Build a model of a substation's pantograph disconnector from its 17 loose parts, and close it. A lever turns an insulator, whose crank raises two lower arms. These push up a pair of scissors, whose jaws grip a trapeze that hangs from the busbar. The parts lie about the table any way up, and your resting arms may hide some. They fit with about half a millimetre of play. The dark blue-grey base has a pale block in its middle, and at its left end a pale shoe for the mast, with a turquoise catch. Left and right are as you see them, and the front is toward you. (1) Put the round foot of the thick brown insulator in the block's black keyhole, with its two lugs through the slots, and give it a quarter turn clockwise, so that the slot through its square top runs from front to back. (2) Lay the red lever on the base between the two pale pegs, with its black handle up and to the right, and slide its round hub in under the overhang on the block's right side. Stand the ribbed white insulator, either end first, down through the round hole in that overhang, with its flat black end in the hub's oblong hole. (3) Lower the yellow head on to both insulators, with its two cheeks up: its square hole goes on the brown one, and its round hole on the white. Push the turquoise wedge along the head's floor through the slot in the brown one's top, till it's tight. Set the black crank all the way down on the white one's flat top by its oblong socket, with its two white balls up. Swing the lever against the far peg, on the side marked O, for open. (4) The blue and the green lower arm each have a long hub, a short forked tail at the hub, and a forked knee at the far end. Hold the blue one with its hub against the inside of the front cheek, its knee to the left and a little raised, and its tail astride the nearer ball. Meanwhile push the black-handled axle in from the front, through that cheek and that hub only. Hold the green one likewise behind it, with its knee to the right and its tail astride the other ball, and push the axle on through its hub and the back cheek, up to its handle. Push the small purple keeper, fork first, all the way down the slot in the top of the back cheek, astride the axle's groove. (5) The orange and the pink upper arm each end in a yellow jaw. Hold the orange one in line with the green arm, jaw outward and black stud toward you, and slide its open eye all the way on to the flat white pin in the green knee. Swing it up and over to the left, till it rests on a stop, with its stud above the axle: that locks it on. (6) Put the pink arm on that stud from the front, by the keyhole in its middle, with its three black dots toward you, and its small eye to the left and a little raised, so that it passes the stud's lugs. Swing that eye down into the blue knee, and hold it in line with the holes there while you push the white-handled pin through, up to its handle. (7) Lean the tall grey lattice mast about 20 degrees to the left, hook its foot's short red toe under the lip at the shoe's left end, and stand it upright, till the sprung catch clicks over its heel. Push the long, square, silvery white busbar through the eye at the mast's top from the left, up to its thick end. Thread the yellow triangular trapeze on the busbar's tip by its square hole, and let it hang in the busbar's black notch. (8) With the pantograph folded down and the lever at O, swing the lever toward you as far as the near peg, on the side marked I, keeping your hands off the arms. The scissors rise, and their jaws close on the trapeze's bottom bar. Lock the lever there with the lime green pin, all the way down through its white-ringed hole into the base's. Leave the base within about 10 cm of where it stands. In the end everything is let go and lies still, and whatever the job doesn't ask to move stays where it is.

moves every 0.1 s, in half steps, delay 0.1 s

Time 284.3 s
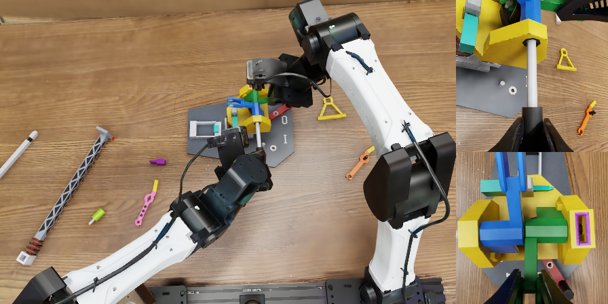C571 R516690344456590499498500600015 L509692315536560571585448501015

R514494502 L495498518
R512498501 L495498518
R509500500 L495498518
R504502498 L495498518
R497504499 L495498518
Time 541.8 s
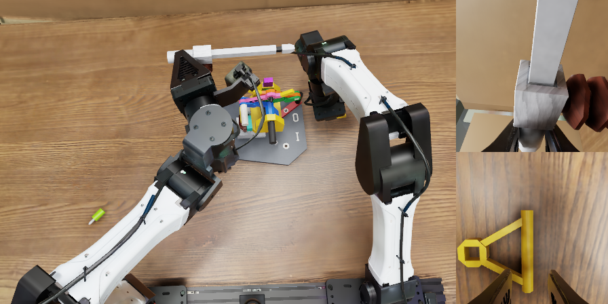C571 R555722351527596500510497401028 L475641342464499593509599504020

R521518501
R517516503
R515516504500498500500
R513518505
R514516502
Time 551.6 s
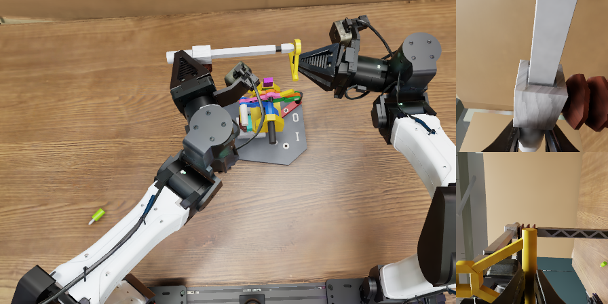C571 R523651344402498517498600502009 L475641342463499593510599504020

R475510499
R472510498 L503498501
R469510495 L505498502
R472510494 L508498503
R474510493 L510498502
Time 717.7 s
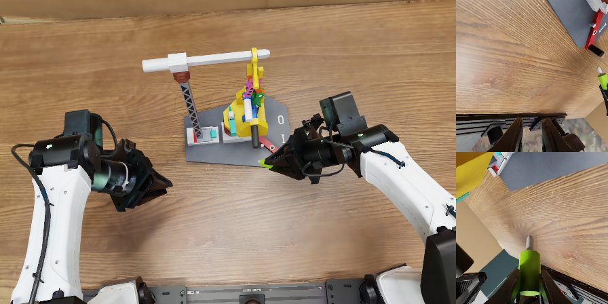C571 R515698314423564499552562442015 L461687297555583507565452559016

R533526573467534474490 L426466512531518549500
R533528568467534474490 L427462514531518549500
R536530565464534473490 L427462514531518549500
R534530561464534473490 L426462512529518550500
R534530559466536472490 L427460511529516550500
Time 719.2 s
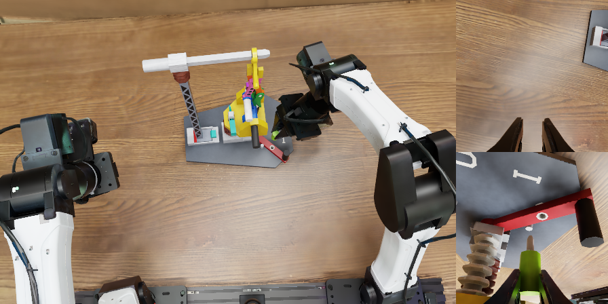C571 R519709332451586488534506406015 L435676301499593537597491523016

R502526495492506493490 L487478506511504517500
R502528490489504492490 L487476506512504516500
R503530487489504492490 L488476508512504514500
R503530487489504492490 L489480505508502512500
R503530487489504492490 L492484502507502510500
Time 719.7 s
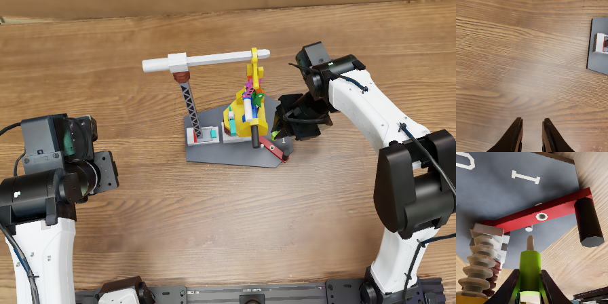C571 R519709332451586488533505406015 L434674302495591541598496520016

R501528488489504492490 L491484500507500510500
R501528488489504492490 L491484500506500508500
R502524490492502493490 L491486500504500509500
R504516494494502496490 L491486500504500509500
R504506498 L492488502505500506500
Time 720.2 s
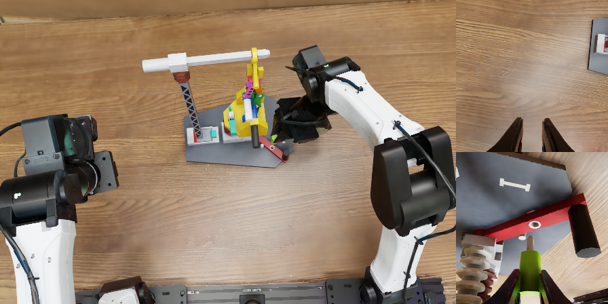C571 R519712331453587485531501405015 L434674302494591542598498519016

L494488501504500505500
L496492502
L498496501
L499496503
L499496503
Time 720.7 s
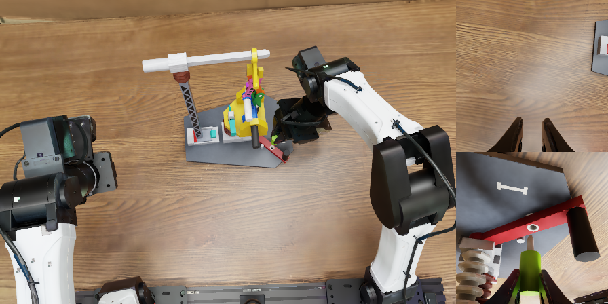C571 R519712331454587485531500405015 L433673302492590543598500519016

L499496503
L499496503
L501496502
L499496503
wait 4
R498508492500500500490
R500516487497498499490
R501520479495500498490
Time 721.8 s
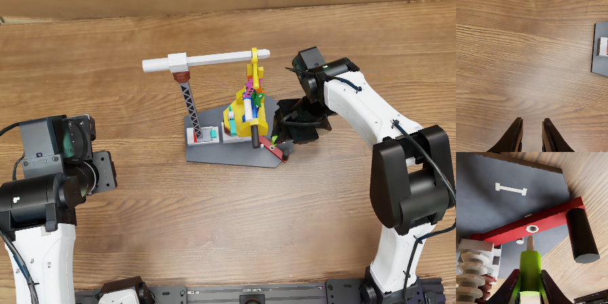C571 R519713330454587484531499405015 L433672302492590543598500519016

R500512487
R499510494
R497508499
R497510499
R499512498
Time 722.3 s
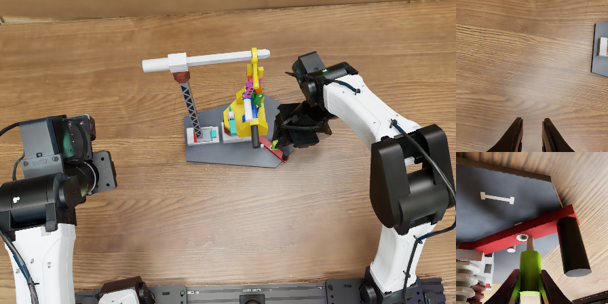C571 R520715329454587483531498405015 L433672303492590543598500519016

R499512498
R500514496
R496514502502498499490
R495514507503500501490
R496514506
R496514502
R499512498
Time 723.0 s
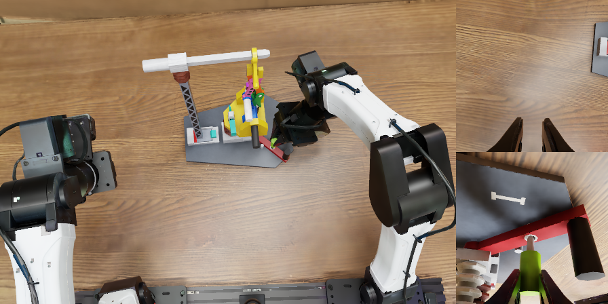C571 R519716331453587485531500405015 L433672303492590543598500519016

R499506498
R499504498
R499504498
R499504498
R501504497
R501504497
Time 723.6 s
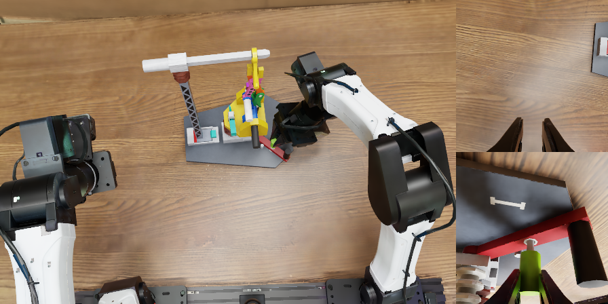C571 R519717331453587485531500405015 L433672303492590543598500519016

R499502498
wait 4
R502504499
R504508500
R508512503
R509512505
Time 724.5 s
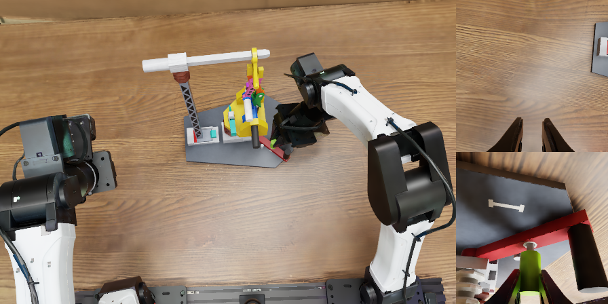C571 R519718331454587485531500405015 L433672303492590543598500519016

R508514503
R504514503
R504512503
R505508502
R506504504
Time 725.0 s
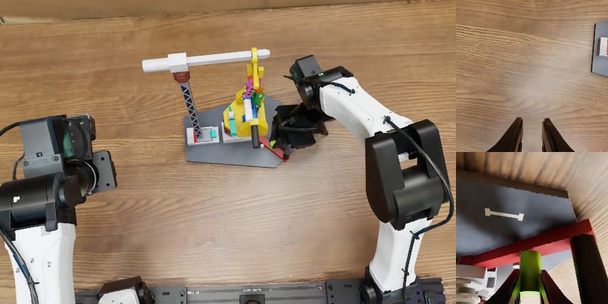C571 R519719331453587484531499405015 L433672303492590543598500519016

R506504504
R506504504
R506504504
R504504503
R503504501
R503504501
R503504501
R503504501
R503504501
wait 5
R500502500502500499516
R500500500502500499516
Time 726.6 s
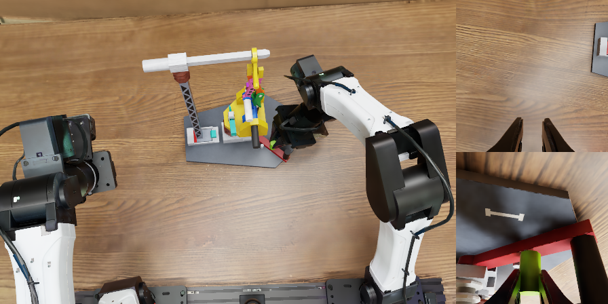C571 R519720331452587484531500405017 L433672303492590543598500519016

R500498500499500498512
R497484499
R494476505
R492476506
R492476506
R494476505
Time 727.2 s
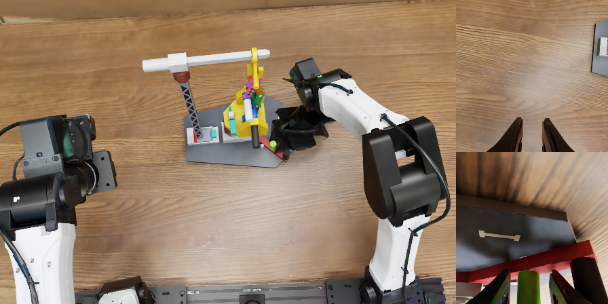C571 R520723330455588483532498405030 L433672303492590543598500519016

R493478508504500505500
R493480508506500504500
R493480508506500504500
R494482505
R494482505
R495484504
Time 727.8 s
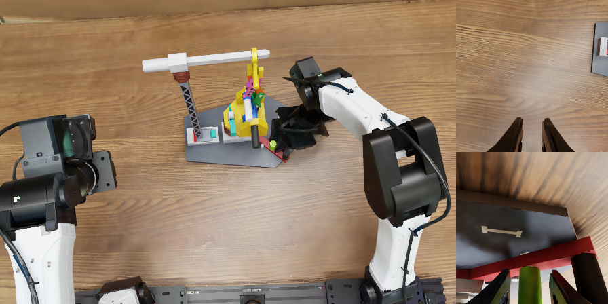C571 R520722331455588484532498405030 L433672303492590543598500519016

R496488502
R496494502
hold
hold
hold
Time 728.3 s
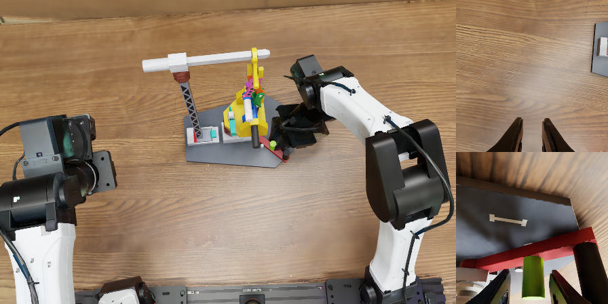C571 R519720331454587485532500405030 L433672303492590543598500519016

R508480507504498503500 L503488496504510503500
R515458517508498503500 L504476494507518505500
R527434523511498504500 L512464492512530507500
R539422525510500502500 L519458489516536510500
R532444520508500503500 L519468489511530508500
R532448515 L521478488511530508500
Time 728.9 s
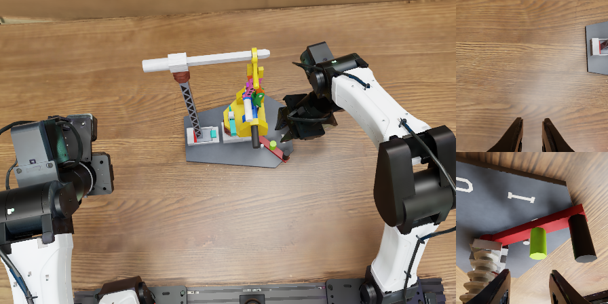C571 R523709334453587488531504405030 L434668302494586550600504507016

R537444507500498500500 L526484489508532507500
R540438509 L528486489509532509500
R540438518503498501500 L534488488512538510500
R540444514 L540490487513546514500
R529468510500498500500 L544492485514550515500
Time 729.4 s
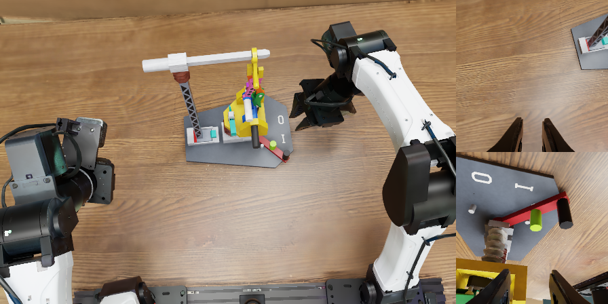C571 R530696335453587487531502405030 L438663301498582557599511489016

R518494505 L546500484512550516500
R509510500 L547504486512550516500
R506512499 L547506486512548516500
R506512499 L547506486512548516500
R506512499 L547506486513548518500
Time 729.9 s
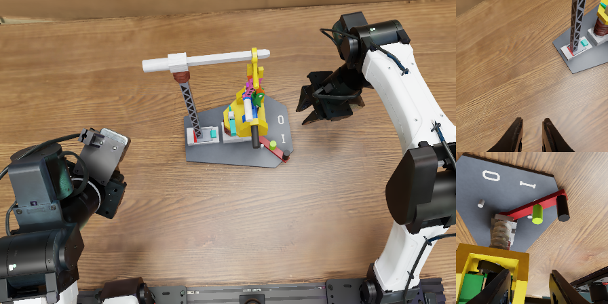C571 R532692336452587488531504405030 L446658300507573568588527461016

R506512499 L546508489516546519500
R505512502 L546510489516546519500
R504512500 L545512487514544520500
R503512501 L547510486516544519500
R503512501 L545514487517544521500
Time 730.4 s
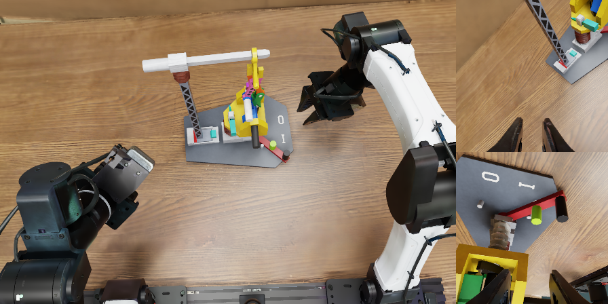C571 R532692336452587487532504405030 L454654298518563576570546445016

R502512499 L543514488517542521500
R500508500 L545512487518542523500
R500504500 L543514488518542523500
L540514487520540523500
L541516489520540523500
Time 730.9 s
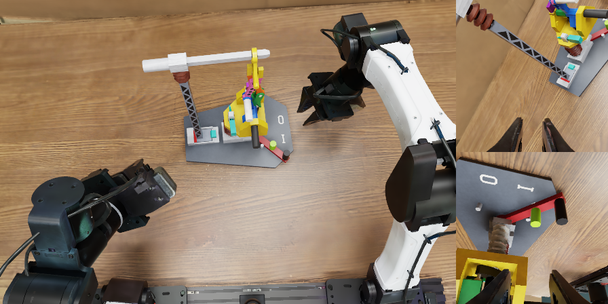C571 R533693336453587486532502405030 L461652297529553580547565440016

L543516488520538523500
L541518489520538523500
L537518489523536524500
L535520490522534523500
L528522489513526518500
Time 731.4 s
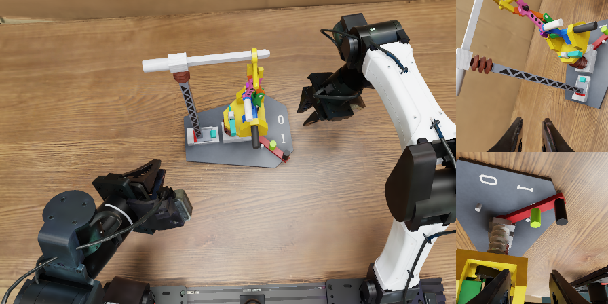C571 R533694336453587486532502405030 L468650296539543581525580446016

L526522489512524516500
L524520490513524514500
L524522490514524515500
L520524490508520512500
L521522492512522514500
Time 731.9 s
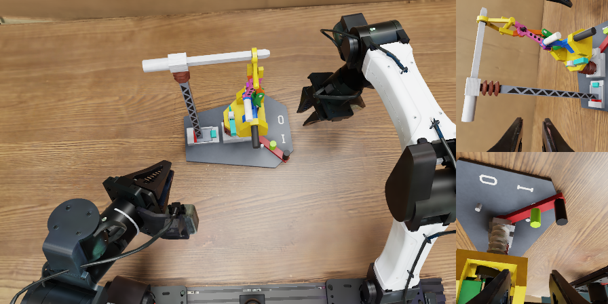C571 R533694336453587486532502405030 L472649296546536581509589455016

L521520492519526515500
R500502500 L519520493519524515500
R499506498497500499500 L516522492516522514500
R499504498 L511522495509516509500
R499504498 L507524496503510505500
